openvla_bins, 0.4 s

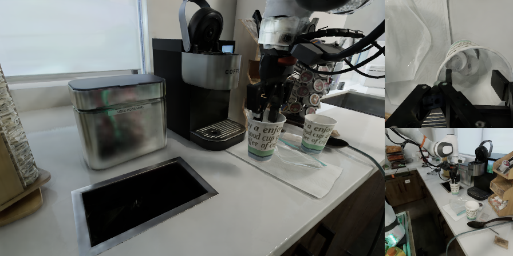R 176 -17 477, -2 90 44, -82 23 -52, 55. Camera 334, 3 -91 -42

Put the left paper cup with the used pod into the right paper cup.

128 129 128 128 128 128 160
